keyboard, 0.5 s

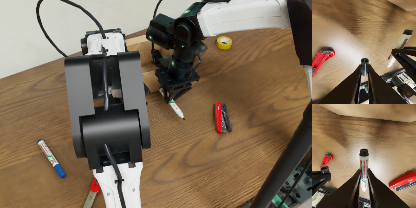R 37 608 534, -20 97 -9, 84 22 49, 14. L -39 597 468, 36 93 6, 81 -34 47, 14. Camera 694, 0 76 65, 100 0 0

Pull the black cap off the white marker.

R> d8 f45 s10 i2 q1 l8 x14 L> a46 f38 w11 k4 q1 j11 x14
